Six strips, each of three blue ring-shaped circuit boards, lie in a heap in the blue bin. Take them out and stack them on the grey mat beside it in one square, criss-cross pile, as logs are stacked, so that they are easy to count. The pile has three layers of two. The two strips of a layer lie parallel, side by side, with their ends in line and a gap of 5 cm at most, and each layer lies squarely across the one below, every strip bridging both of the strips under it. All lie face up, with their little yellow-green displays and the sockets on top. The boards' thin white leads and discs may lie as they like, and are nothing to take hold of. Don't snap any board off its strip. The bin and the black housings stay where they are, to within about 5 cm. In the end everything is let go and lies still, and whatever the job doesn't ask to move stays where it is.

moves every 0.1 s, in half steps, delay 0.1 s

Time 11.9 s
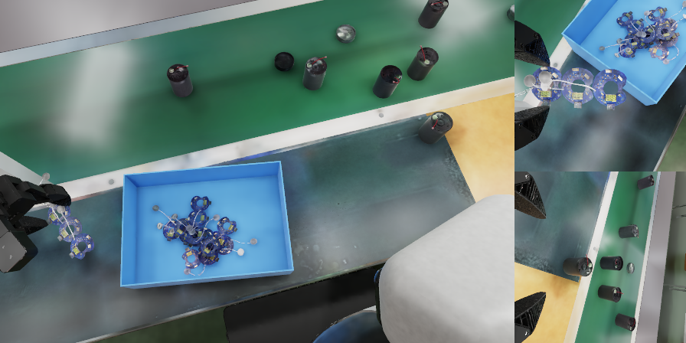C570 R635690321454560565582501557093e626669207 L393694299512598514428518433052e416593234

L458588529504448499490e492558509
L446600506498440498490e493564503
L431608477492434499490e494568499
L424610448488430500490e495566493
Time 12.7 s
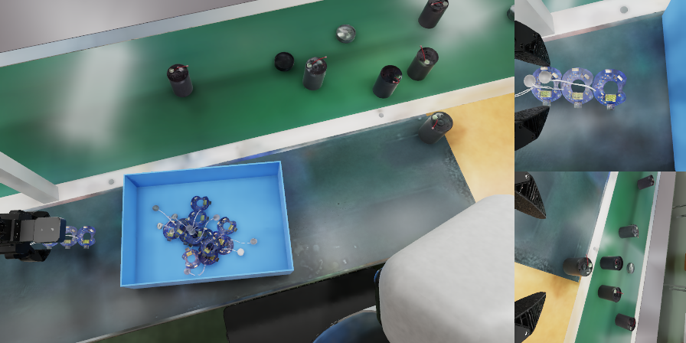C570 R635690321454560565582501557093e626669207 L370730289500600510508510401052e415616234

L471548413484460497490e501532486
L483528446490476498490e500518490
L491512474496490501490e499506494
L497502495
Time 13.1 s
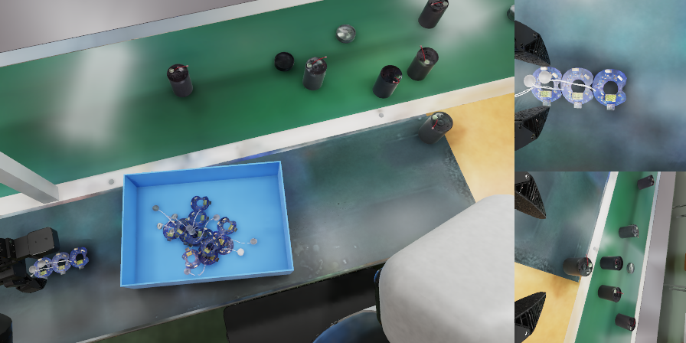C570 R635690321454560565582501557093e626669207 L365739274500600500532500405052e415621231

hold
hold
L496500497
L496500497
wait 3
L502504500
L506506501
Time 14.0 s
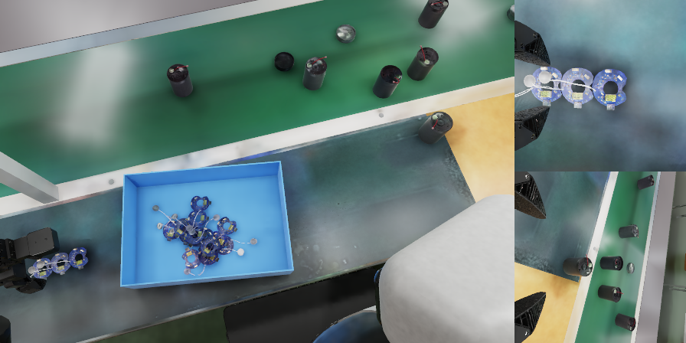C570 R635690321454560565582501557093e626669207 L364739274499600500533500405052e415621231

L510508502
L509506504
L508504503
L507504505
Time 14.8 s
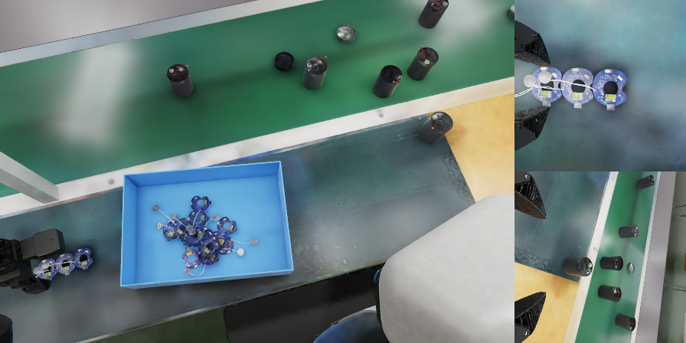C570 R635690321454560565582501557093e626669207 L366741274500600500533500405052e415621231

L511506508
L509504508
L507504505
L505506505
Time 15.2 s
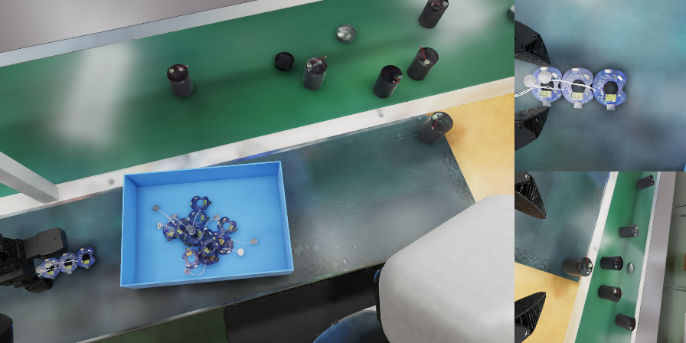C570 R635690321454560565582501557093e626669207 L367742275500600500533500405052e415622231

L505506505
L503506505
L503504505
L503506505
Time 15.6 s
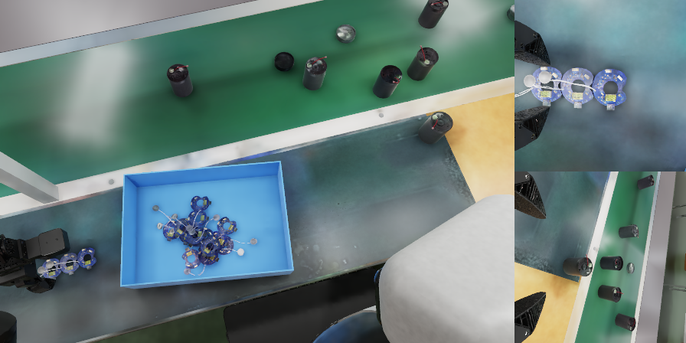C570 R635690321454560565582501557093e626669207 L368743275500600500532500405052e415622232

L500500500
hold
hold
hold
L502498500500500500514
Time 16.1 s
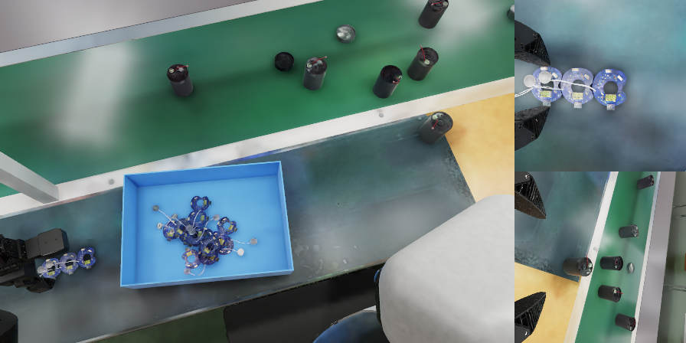C570 R635690321454560565582501557093e626669207 L367743275500600500532500405053e415622232

L502498500498500498512
L502490502498500498510
L500480502
L521462510500516498500
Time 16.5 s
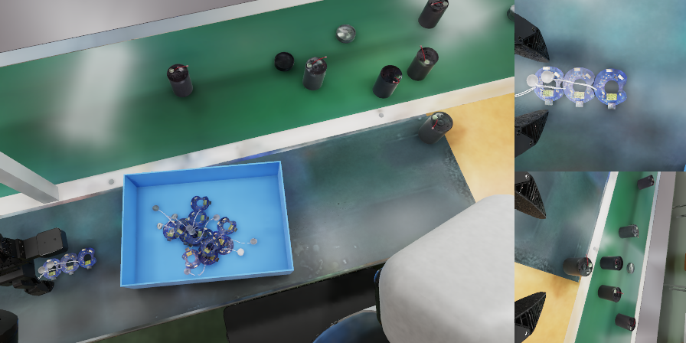C570 R635690321454560565582501557093e626669207 L368742275501600499532499405063e415621231

L536450513498532498500
L566438528499538496500
L585430536499538494500
L594428542501538492500
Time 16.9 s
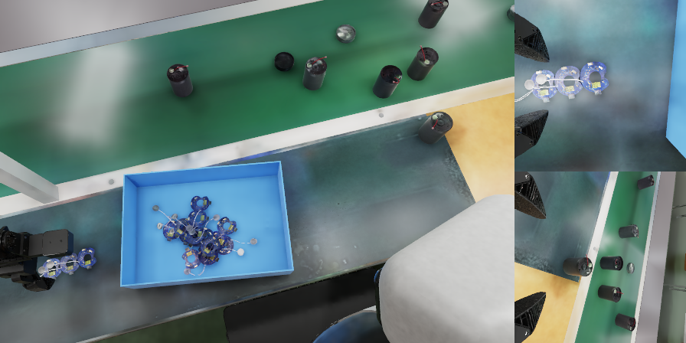C570 R635690321454560565582501557093e626669207 L376732277501600496510496401063e413614225

L590430541501540494500
L590430539499540496500
L590428539499540496500
L590428539501540494500
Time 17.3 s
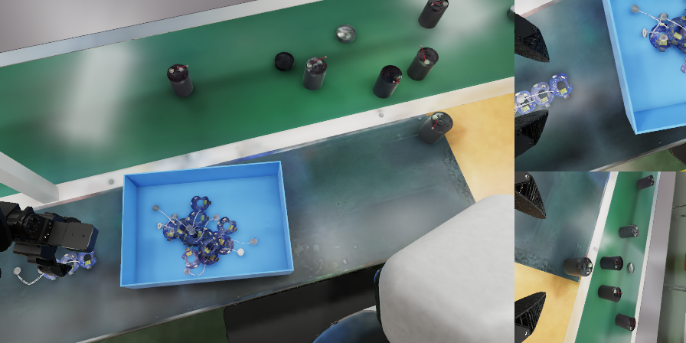C570 R635690321454560565582501557093e626669207 L394719283503600493482494402063e412609219

L589428537499540496500
L574440532499540496500
L560450529499542496500
L528472513498524500500
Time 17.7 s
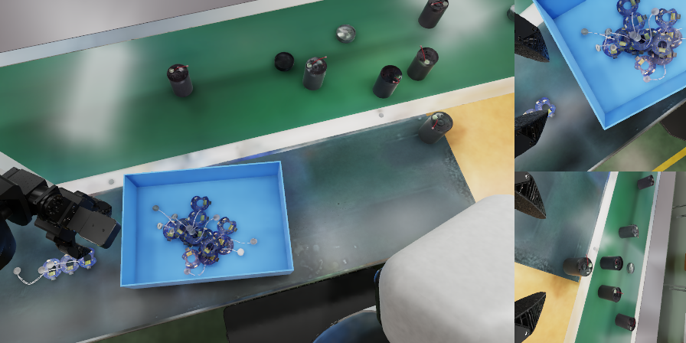C570 R635690321454560565582501557093e626669207 L410706289504600491454494411063e412606220

L507490507500508502500
hold
hold
hold
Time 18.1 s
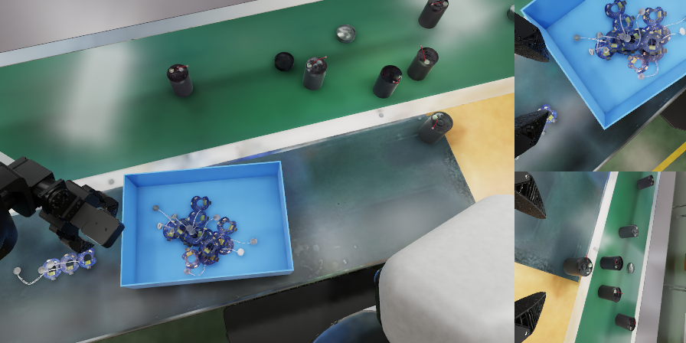C570 R635690321454560565582501557093e626669207 L412704291503600491448494415063e412604222

L501500506500504502500e500498510
L502508523501518506500e504492531
L512520547503536509500e511486563
L531532563502550511500e522486591
L556546569501562508500e533494612
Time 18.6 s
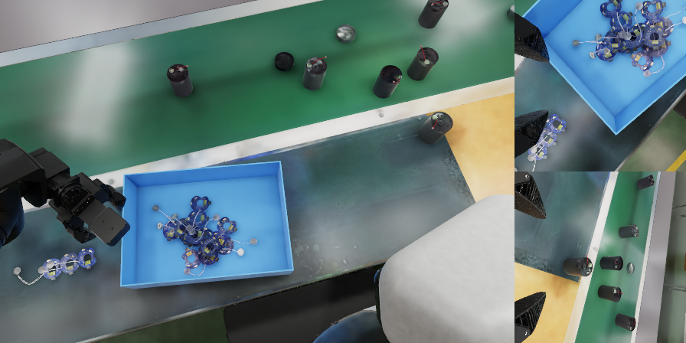C570 R635690321454560565582501557093e626669207 L414707297497600493434493425063e414603231

L586562562495572503500e547506622
L613574547488576498500e560522627
L633580526485574491500e572534621
L637580505482566489500e574542605
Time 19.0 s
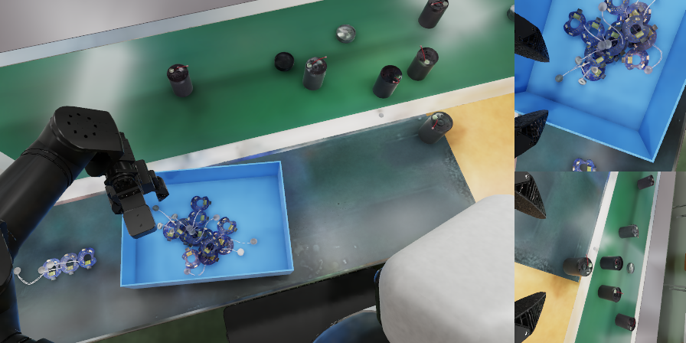C570 R635690321454560565582501557093e626669207 L433719309493599492406491468063e424605254

L625570486480554488500e572544584
L601554482484542489500e560540560
L561532487491524494500e537526533
L525514494496508497500e516510513
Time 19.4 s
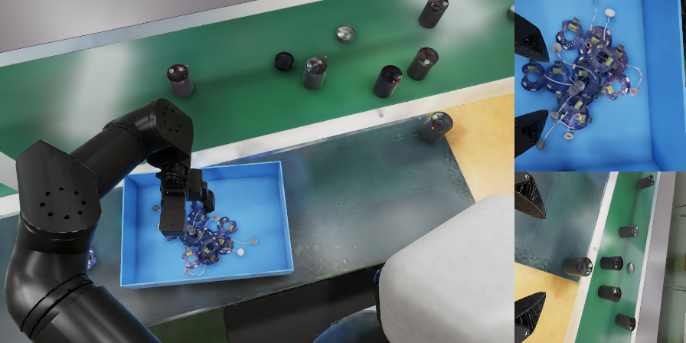C570 R635690321454560565582501557093e626669207 L455732307496598483400497503063e436612269

L506502499
hold
hold
hold
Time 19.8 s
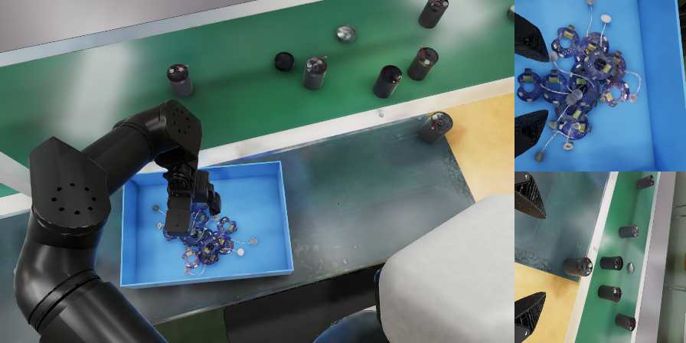C570 R635690321454560565582501557093e626669207 L457733306497598482400498505063e438613271

L498510500
L496520497
L499528494498502498500
L499528494
L499524494
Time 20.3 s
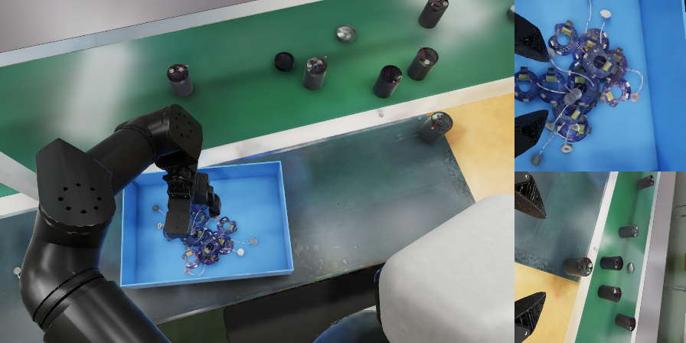C570 R635690321454560565582501557093e626669207 L457737306497598482400499506063e438615271

L501520496
L500514498
L500508498
L500504500
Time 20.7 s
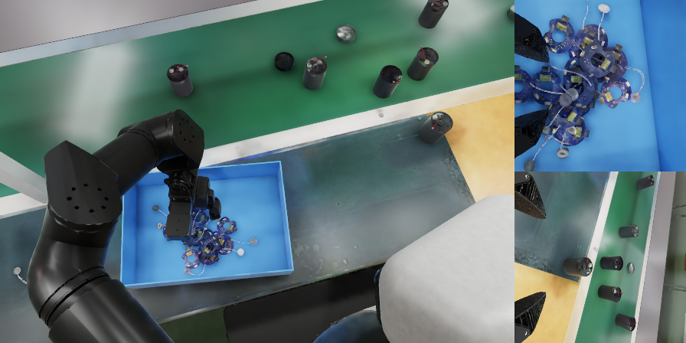C570 R635690321454560565582501557093e626669207 L457740305498598481400499506063e439617271

hold
L500502500500500500474
L500502500500500500474
L500502500500500500480
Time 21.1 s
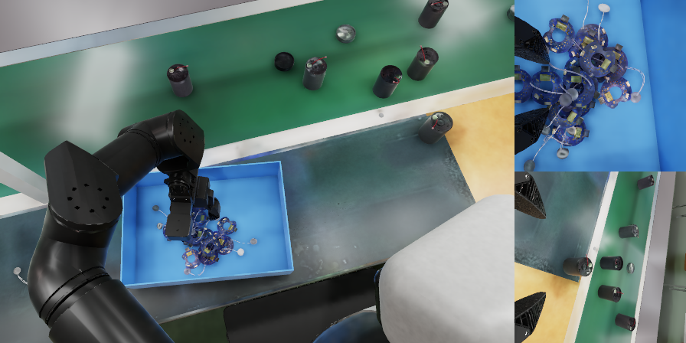C570 R635690321454560565582501557093e626669207 L457740305498598481400499506056e439617271

L500502498500500500486
L500502498500500500486
L500502500500500500486
L500494500
L500488500
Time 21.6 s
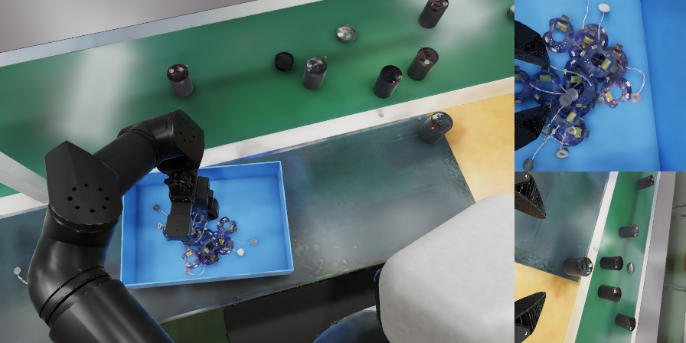C570 R635690321454560565582501557093e626669207 L457740305497598481400499506053e439617271

L498468498504482499490
L493450495506466499490
L463438481509460497490
L443432467509462497490
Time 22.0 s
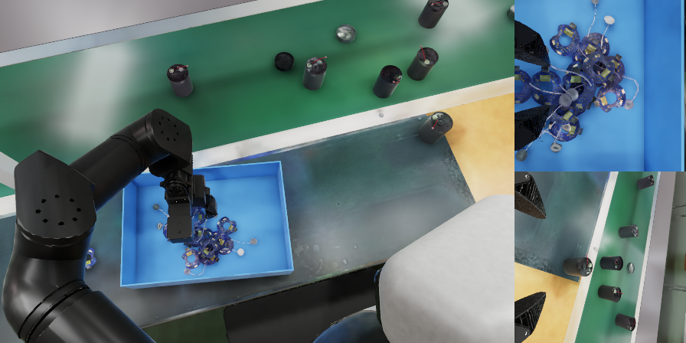C570 R635690321454560565582501557093e626669207 L455733304500599484400499491053e432613265

L427434456507460497490
L429438457509460496490
L427440456509460497490
L429440455509460497490
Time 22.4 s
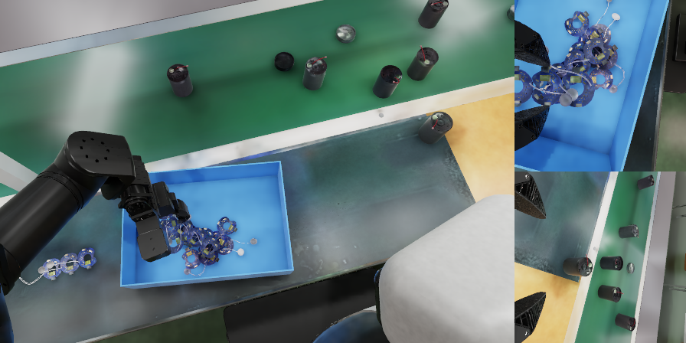C570 R635690321454560565582501557093e626669207 L441721296505599490407501464053e418607243

L428440458509458496490
L429440457509458496490
L428440458509460497490
L432440459509460496490
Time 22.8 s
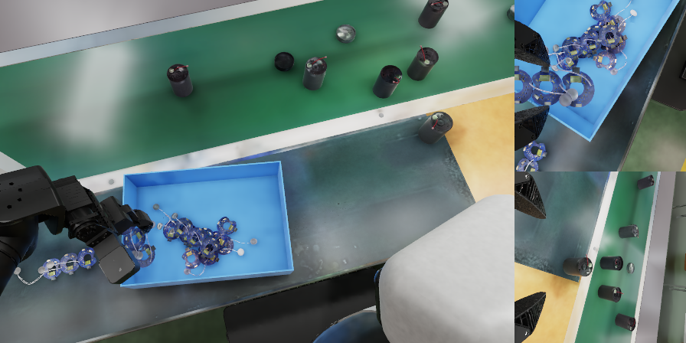C570 R635690321454560565582501557093e626669207 L426710286508600497421505439053e412608218

L432438461511460496490
L430438461511460496490
L443448469511460496490
L451456477513460498490
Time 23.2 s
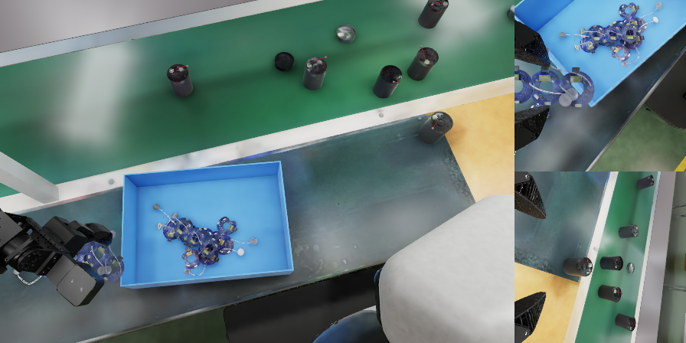C570 R635690321454560565582501557093e626669207 L412699277510599504442509419053e414616198

L476474487509476497490
L494488499504492499490
L502494502
L502496502
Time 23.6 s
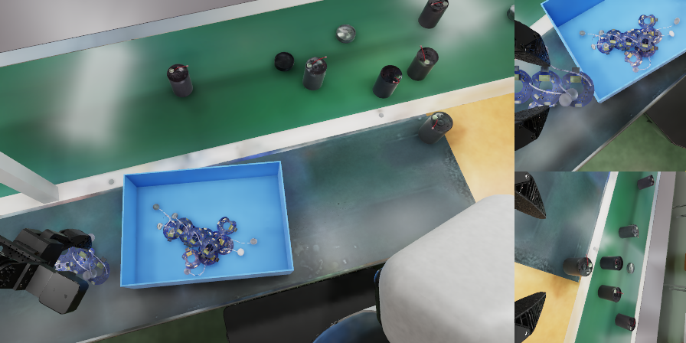C570 R635690321454560565582501557093e626669207 L407695275510599510454513412053e416620190

hold
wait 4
L500504500498498498490e500498502
L500522502497486493490e497492508
L495546505494472489490e494486513
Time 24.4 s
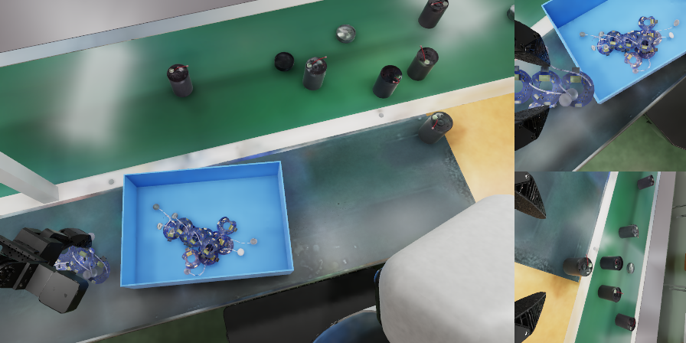C570 R635690321454560565582501557093e626669207 L407695275511599510456514411053e416619191

L488570500490462486490e492482521
L475590491486454489490e489480528
L459608478483448495490e490484533
L446620464482446501490e489488537
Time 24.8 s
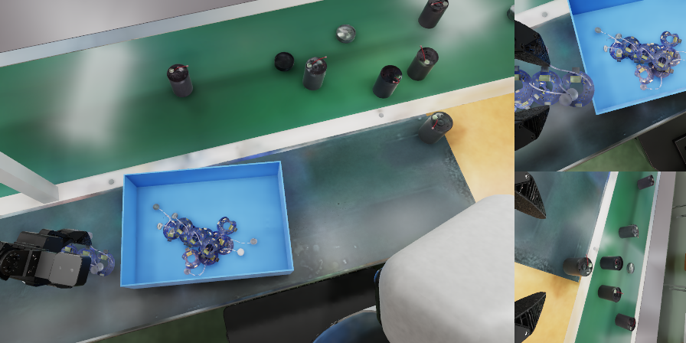C570 R635690321454560565582501557093e626669207 L403709276516598509486512402053e415616195

L434622447480448509490e491494537
L429614434479454514490e494500535
L436596429483462515490e494504531
L447574435485474516490e498506524
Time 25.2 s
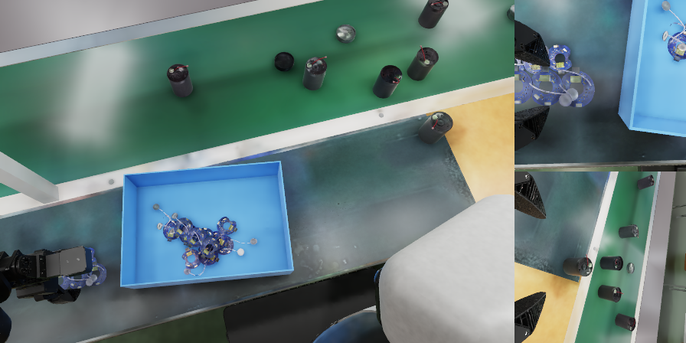C570 R635690321454560565582501557093e626669207 L389731267507600503522501402053e413615201

L467546455490486510490e499504516
L489520482495496503490e499502508
L497506493
hold
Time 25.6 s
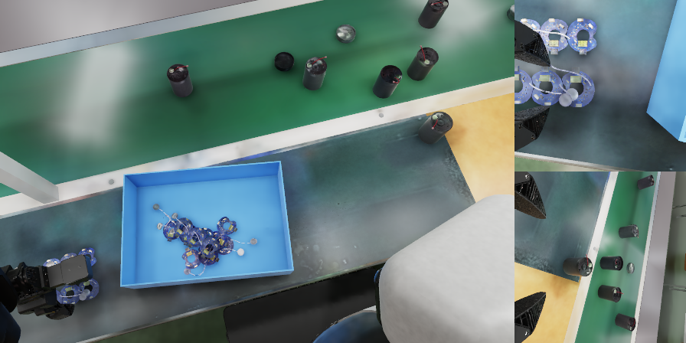C570 R635690321454560565582501557093e626669207 L383739260501600498531498405053e413616204

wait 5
L500508500
L500518500
L500518498
L499516496
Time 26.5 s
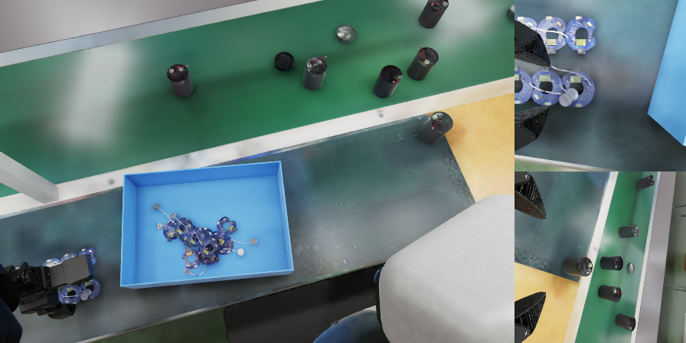C570 R635690321454560565582501557093e626669207 L384741260501600498531498405053e412616206

L498510498
L500506500
L500502500500500500514
L500502500500500500512
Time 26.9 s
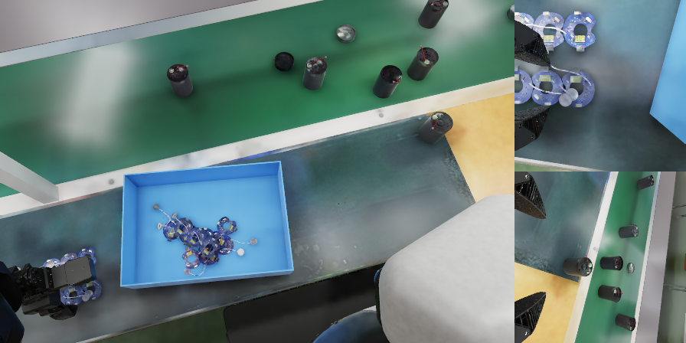C570 R635690321454560565582501557093e626669207 L384743260501600498531497405053e412617207

L498502500500500500510
hold
hold
hold
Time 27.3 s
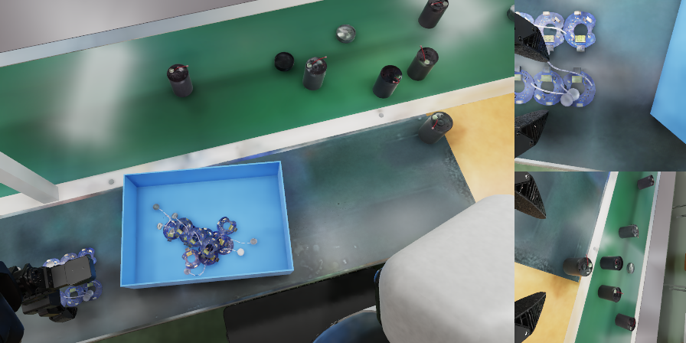C570 R635690321454560565582501557093e626669207 L383743260501600497531497405064e412617207

hold
L500490500
L502480500
L517460509502516500500
L533448520504532499500
L561438535507538495500
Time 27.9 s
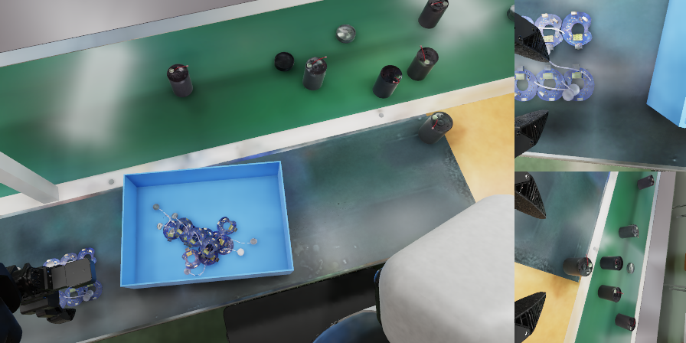C570 R635690321454560565582501557093e626669207 L386738260501600497523496403064e413616203

L574432542505538495500
L583428548505540495500
L581428547507540497500
L581430545507540497500
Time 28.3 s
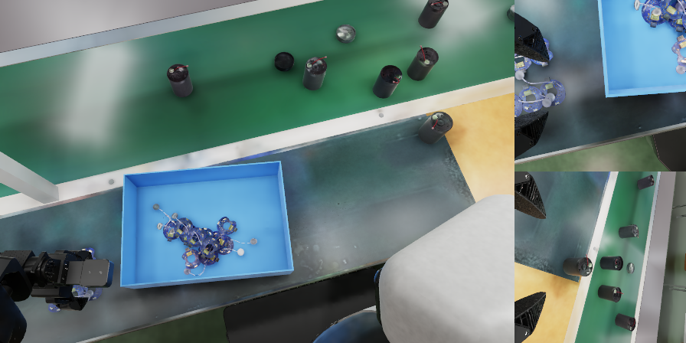C570 R635690321454560565582501557093e626669207 L401725267504600498494498400064e414615197

L582430543505540497500
L579428545505540497500
L579428545507540497500
L568440539507540497500
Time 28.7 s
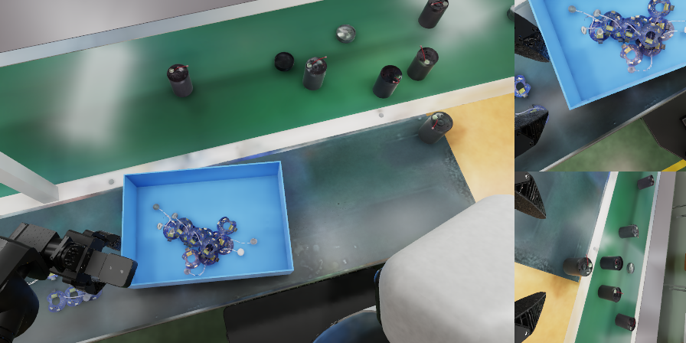C570 R635690321454560565582501557093e626669207 L417712275506600499466501406064e414614197

L555452532505540497500
L527474519502524498500
L506488509502508500500
L496498501
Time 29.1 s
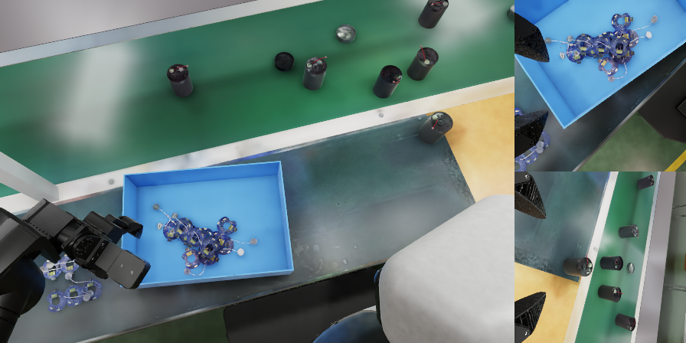C570 R635690321454560565582501557093e626669207 L427704280508600500447504415064e413613201

hold
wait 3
L507510507e497498514
L531540528498500502500e493498548
L568580549496504501500e491504592
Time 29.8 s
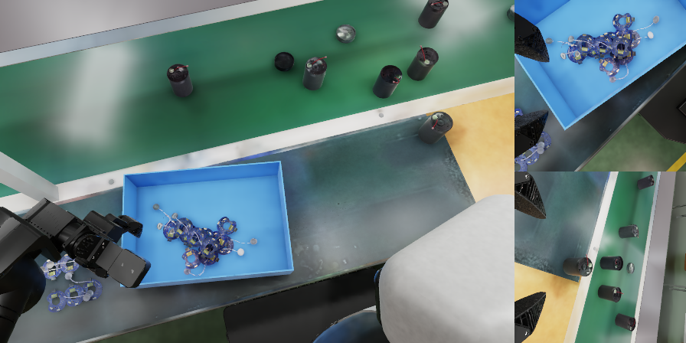C570 R635690321454560565582501557093e626669207 L427706281508600500448504415064e413613204

L604610554496508501500e499518620
L625624541498510500500e508532621
L626612523499510496500e516542603
L592576507499508496500e516534566
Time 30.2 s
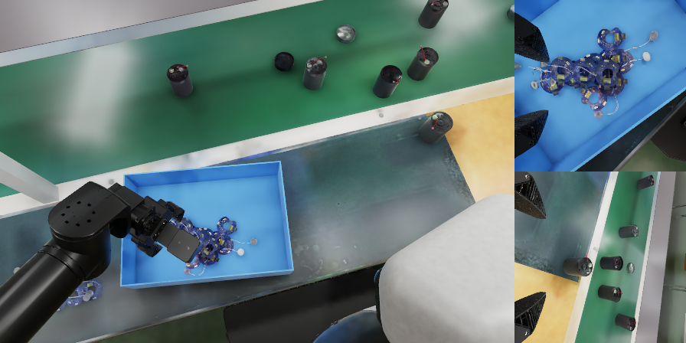C570 R635690321454560565582501557093e626669207 L447726293507600500445504417064e413616223

L543534498e507518528
L512508500
hold
hold
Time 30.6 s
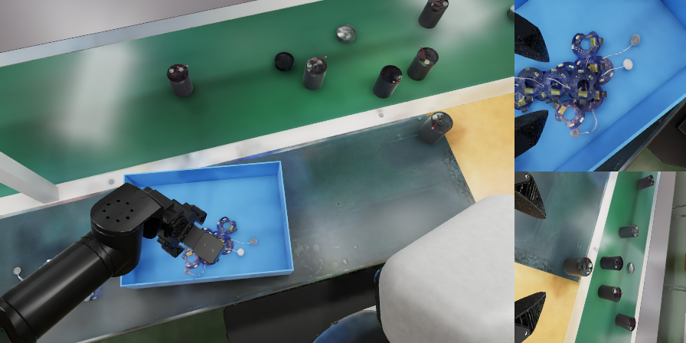C570 R635690321454560565582501557093e626669207 L455733293508600500443504418064e414620230

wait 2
L502510498
L504520499
L500526498
L500526498
L500524498
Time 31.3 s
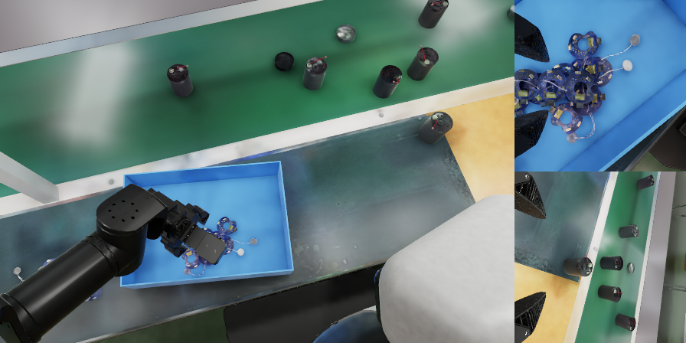C570 R635690321454560565582501557093e626669207 L456736293508600500443505418064e415621232

L500520498
L498514498
L498510498
L498506498
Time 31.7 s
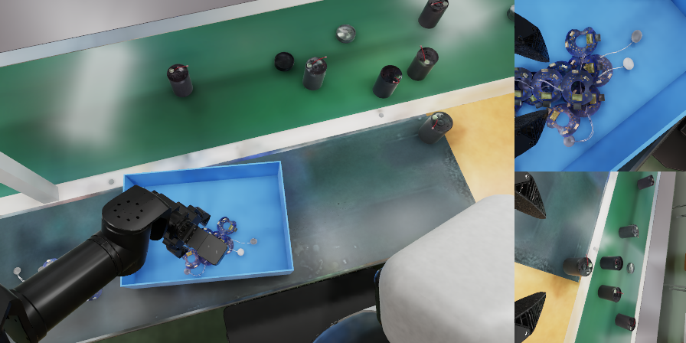C570 R635690321454560565582501557093e626669207 L456739293508600500443505418064e416623233

L498504498
L498502500500502500474
L498502500500502500474
L500500498500500500480
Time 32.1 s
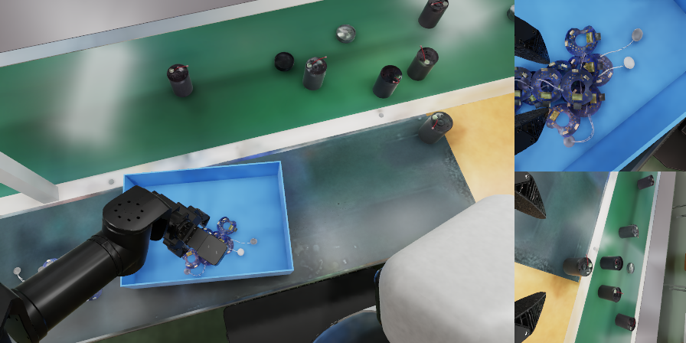C570 R635690321454560565582501557093e626669207 L456740293508600500442505418056e416623233

L500500498500500500486
L500500500500500500486
L500500500500500500486
L500492498
L500486498
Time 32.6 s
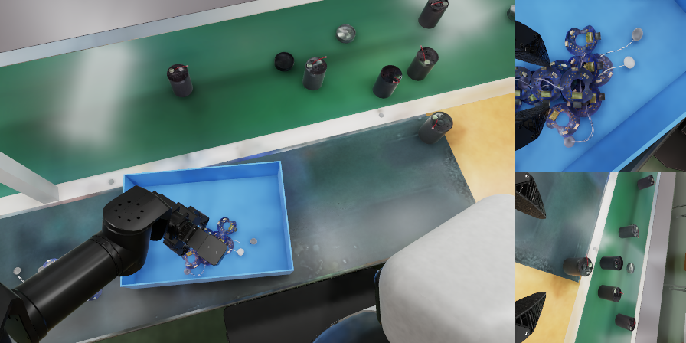C570 R635690321454560565582501557093e626669207 L456740293508600500442505418053e416622233

L494468501506512503490
L487452502513524508490
L458436498517526509490
L432430494515526509490
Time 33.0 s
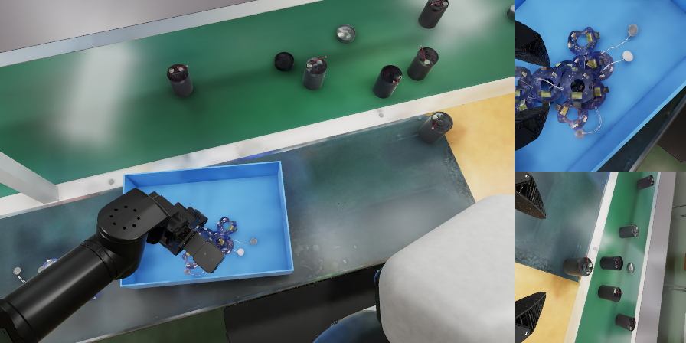C570 R635690321454560565582501557093e626669207 L454733293505600505433507426053e414620228

L409432496514524511490
L407432497517526509490
L405434499519524509490
L401434498518522511490
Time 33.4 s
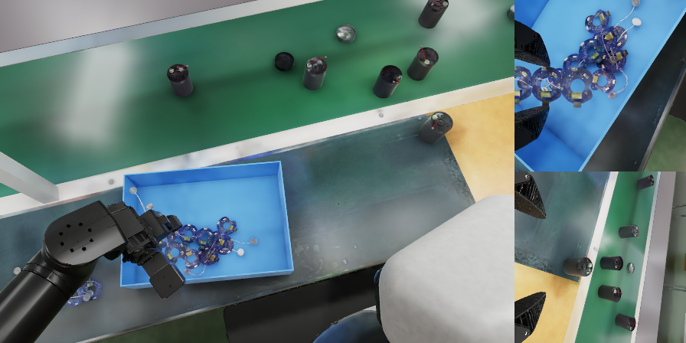C570 R635690321454560565582501557093e626669207 L438720290501599514418509443053e412614213

L403434499517524509490
L403434499517524509490
L414442501516522511490
L433452500516524511490
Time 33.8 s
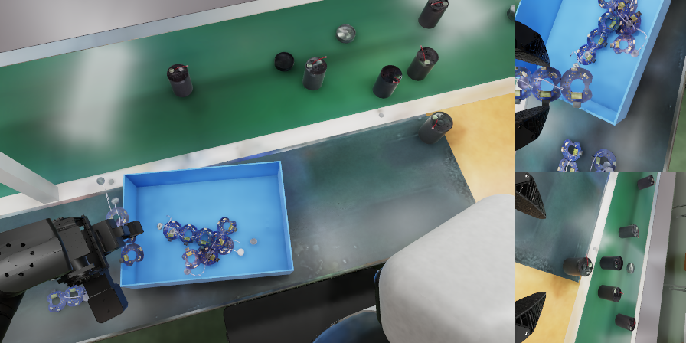C570 R635690321454560565582501557093e626669207 L419709289498597525408508461053e413612201

L465472502511514506490
L487486504
L501496504
L499496504
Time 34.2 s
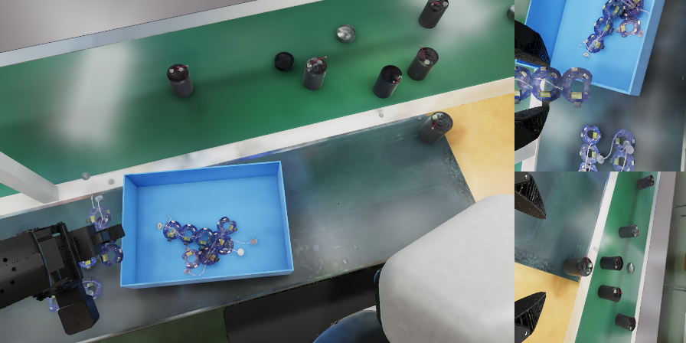C570 R635690321454560565582501557093e626669207 L413704289497595531405506470053e414612197

L499496504
L499496504
L500496502
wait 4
L494504501e499500504
L482518501498498498490e498500512
L462538497494498497490e495500526
